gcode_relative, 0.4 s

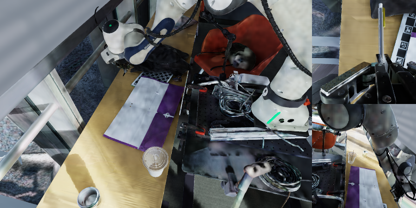R 742 -161 109, 8 -36 -93, -100 -6 -6, 8. Camera 356 587 753, 17 -63 -76, -97 -26 0

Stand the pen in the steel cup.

G91 G1 X-5.7 Y49.1 Z12.3 A3.1 B-2.9 C-4.5 S0.1
